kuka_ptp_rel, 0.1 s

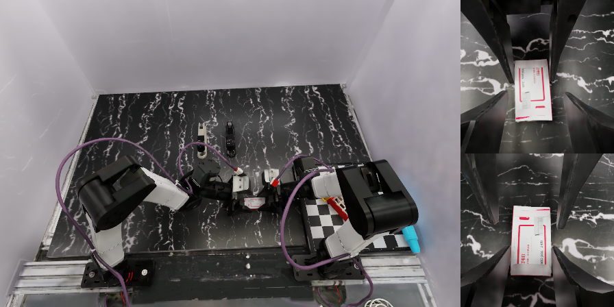R joints 11 92 24 2 -65 -62, 207 -126 19, 1 92 -40, 100 -2 -2, 40. L joints -50 112 42 42 40 19, 204 -92 38, -5 -93 -36, -100 6 -1, 57. Camera -129 -37 835, 55 0 -84, -3 -100 -2

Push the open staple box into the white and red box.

R: GRIP(34.8)
L: PTP_REL {A1 0.00, A2 0.12, A3 -0.02, A4 0.12, A5 -0.01, A6 0.01}
L: GRIP(57.7)
